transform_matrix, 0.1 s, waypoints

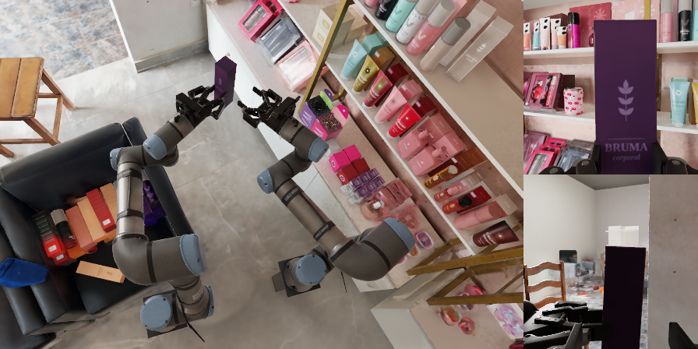R 576 -145 627, 81 58 0, 58 -81 0, 76. L 642 -70 588, 57 -82 4, -82 -57 0, 45. Camera -45 82 1520, 34 -21 -92, -26 -96 12
right matrix: 0.002 0.583 0.812 0.576 -0.003 -0.812 0.583 -0.145 1.000 -0.003 0.000 0.627; gripper: 0.076
left matrix: -0.021 -0.821 0.570 0.642 0.038 -0.571 -0.820 -0.070 0.999 0.005 0.043 0.588; gripper: 0.045

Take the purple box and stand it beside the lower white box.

right matrix: 0.000 0.579 0.816 0.579 -0.006 -0.816 0.579 -0.143 1.000 -0.005 0.004 0.628
left matrix: -0.028 -0.824 0.567 0.643 0.041 -0.567 -0.823 -0.071 0.999 0.000 0.049 0.587; gripper: 0.006
